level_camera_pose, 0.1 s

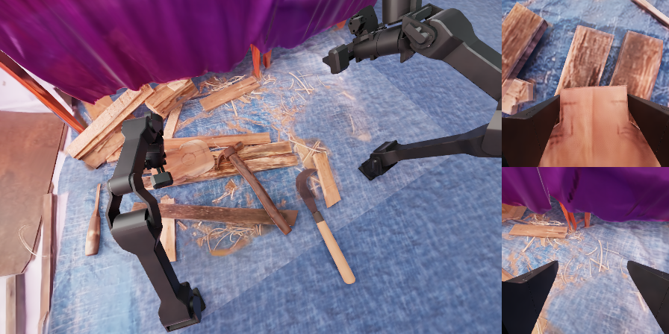R 266 396 534, -42 65 63, 82 -2 57, 86. L -349 636 224, -34 91 -21, -47 2 88, 74. Camera 666, 0 93 36, 100 0 0
R567599383458565563582498557086 L413659306466591479453502588074

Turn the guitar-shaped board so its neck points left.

L413660306465591479452502588038
